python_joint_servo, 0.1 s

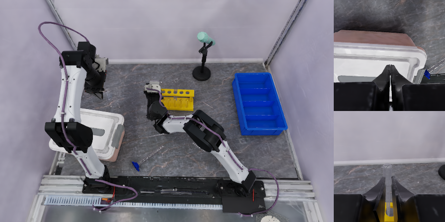R joints 54 137 88 71 53 -17, 459 87 184, 98 -1 22, 0 -100 -3, 9. L joints 1 105 119 -91 1 5, 335 311 247, 24 -1 -97, -7 -100 0, 0. Camera -154 -13 967, 50 4 -87, 3 -100 -4
right.servo_j([0.942, 2.390, 1.531, 1.247, 0.920, -0.298])
right.gripper.move(0.009)
left.servo_j([0.015, 1.826, 2.084, -1.584, 0.011, 0.088])
left.gripper.move(0.000)

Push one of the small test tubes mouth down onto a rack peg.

right.servo_j([0.941, 2.442, 1.502, 1.286, 0.919, -0.297])
right.gripper.move(0.000)
